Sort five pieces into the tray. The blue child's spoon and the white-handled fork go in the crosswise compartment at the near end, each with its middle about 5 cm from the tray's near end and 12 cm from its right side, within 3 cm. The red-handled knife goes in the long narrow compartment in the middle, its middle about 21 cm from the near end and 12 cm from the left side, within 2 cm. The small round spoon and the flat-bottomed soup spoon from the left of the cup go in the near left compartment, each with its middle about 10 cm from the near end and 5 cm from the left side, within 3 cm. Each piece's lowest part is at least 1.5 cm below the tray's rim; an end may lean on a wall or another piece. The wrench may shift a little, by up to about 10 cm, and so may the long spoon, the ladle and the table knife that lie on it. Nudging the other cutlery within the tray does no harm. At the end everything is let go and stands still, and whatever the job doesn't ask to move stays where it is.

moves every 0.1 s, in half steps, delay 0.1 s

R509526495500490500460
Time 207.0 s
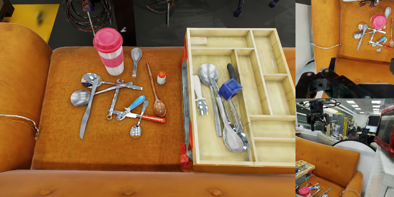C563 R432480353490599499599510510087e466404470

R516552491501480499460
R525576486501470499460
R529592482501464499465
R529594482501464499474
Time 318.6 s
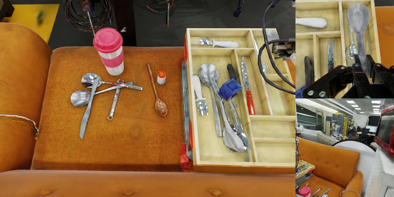C563 R592604338512586550599492490015e521475378

R517494525510496505490
R516492526510496505490
R512490525508496503490
R506488524508496503490
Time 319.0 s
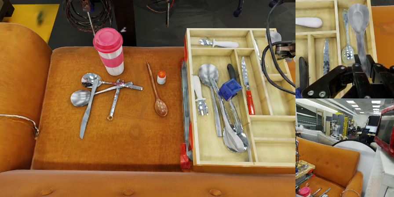C563 R594605338512586550599492489015e522478379

R500486524508496503490
R499484525508496503490
R499484525510496505490
R499484525510496505490
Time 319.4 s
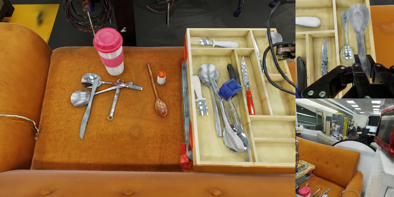C563 R595605338512586550599492489015e522478379

R500486521508496503490
R499490514
R500496508
R497498503
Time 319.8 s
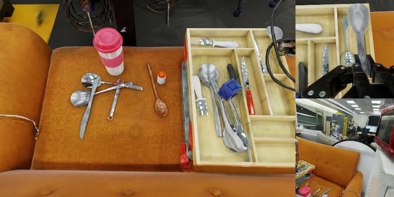C563 R595603341510584553599494491015e523478379

hold
hold
hold
hold
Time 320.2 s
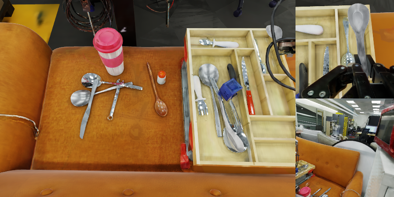C563 R595603341510584554599494491015e523478379

hold
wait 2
R498524504503500494490
R497546508508500490490
R497566508508500490490
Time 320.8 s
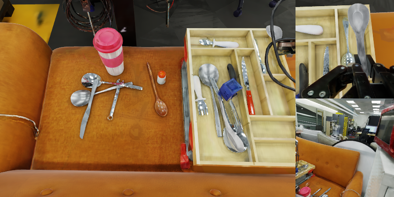C563 R595604342510584554599494490015e523480379

R498578504505500490490
R503572500503500492490
R510562496502500493490
R513548494500500492490
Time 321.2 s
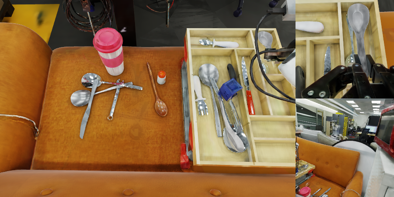C563 R593614344511582556599493490015e522487379

R516536494500500492490
R514528495502500493490
R512524495500500494490
R509520495
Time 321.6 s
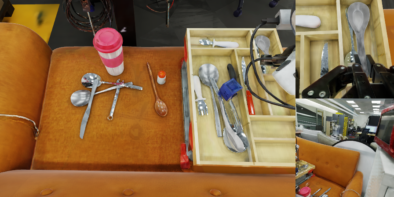C563 R594618343512582556599492490015e522494380

R507518496
R506514497499500496514
R506512497499500496507
R506510497500500497507
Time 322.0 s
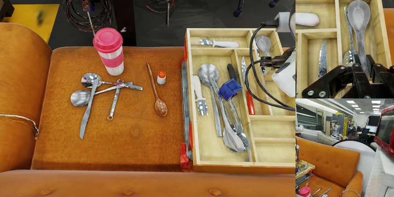C563 R594620343512582556599492490019e522497380

R504510496
R503506497
R500504497
hold
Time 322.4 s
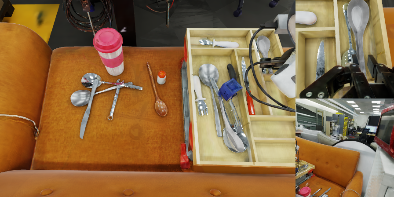C563 R595621343513582556599491490022e522499381

R497498497
R496496498
R494496500
R496476498
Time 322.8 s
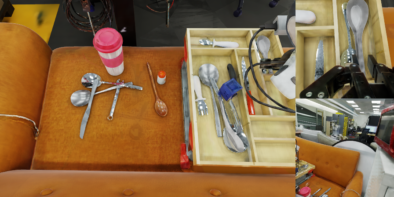C563 R595621343514581556599490489022e521499381

R496456498
R477426483496500501508
R455400468494498503508
R430414456488498505506
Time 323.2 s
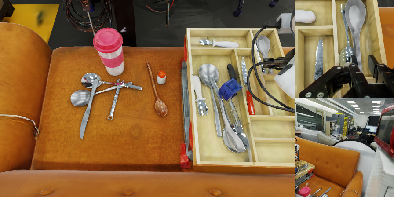C563 R596617340515582556599489490027e521496379

R410438449483498508500
R399468451478498509500
R412486472481498509500
R413494473481498509500
